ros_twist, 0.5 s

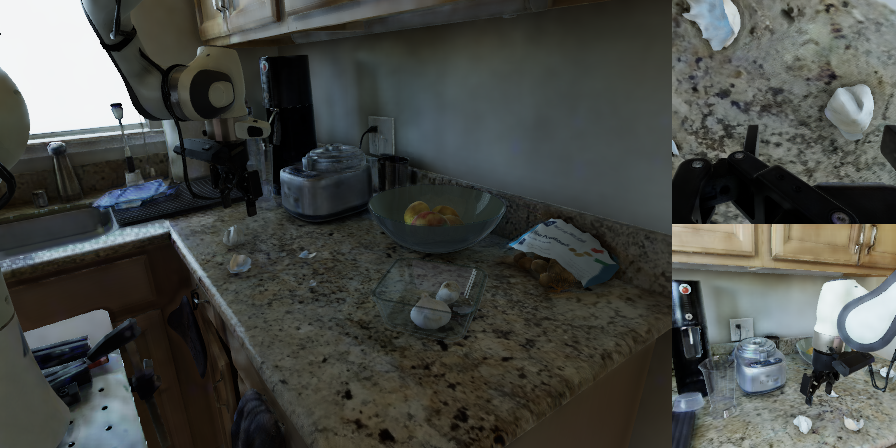R 442 391 95, 1 3 -100, -26 97 2, 87. Camera 118 -491 405, 52 78 -36, 82 -57 -6

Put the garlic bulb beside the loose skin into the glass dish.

twist: {linear: {x: -0.008, y: 0.044, z: -0.003}, angular: {x: 0.00, y: 0.01, z: -0.02}}
gripper: {position: 0.087}
